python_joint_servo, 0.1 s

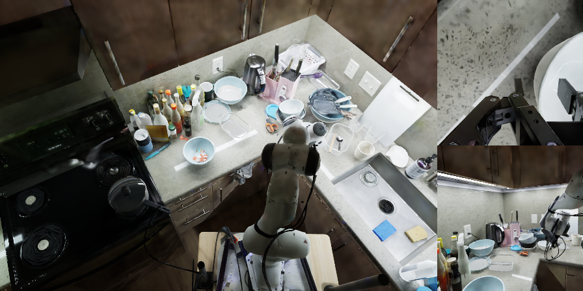R joints -6 41 -17 -105 55 165 37, 670 -298 52, 43 -10 -90, 88 -19 44, 44. Camera -256 219 1456, 53 0 -85, 1 -100 0
arm.servo_j([-0.099, 0.712, -0.290, -1.824, 0.952, 2.878, 0.652])
arm.gripper.move(0.044)

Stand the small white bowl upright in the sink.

arm.servo_j([-0.099, 0.707, -0.291, -1.833, 0.950, 2.874, 0.651])
